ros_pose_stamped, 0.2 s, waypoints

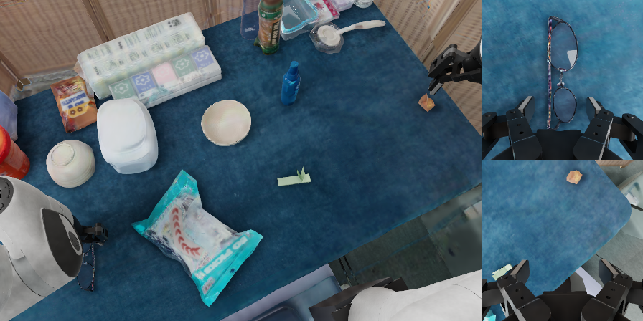R 295 -491 275, 0 0 -100, -70 -71 0, 85. L 409 253 22, 0 0 -100, 28 96 0, 64. Camera 136 4 836, 35 -16 -92, -42 -91 0
right_pose: {position: {x: 0.2951, y: -0.4911, z: 0.2751}, orientation: {x: -0.925, y: 0.380, z: -0.001, w: 0.000}}
right_gripper: {position: 0.0849}
left_pose: {position: {x: 0.4095, y: 0.2527, z: 0.0225}, orientation: {x: -0.140, y: -0.990, z: 0.001, w: 0.001}}
left_gripper: {position: 0.0637}

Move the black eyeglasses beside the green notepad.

right_pose: {position: {x: 0.2951, y: -0.4911, z: 0.2750}, orientation: {x: -0.925, y: 0.380, z: 0.000, w: 0.000}}
left_pose: {position: {x: 0.4112, y: 0.2552, z: 0.0213}, orientation: {x: -0.135, y: -0.991, z: 0.001, w: 0.001}}
left_gripper: {position: 0.0417}
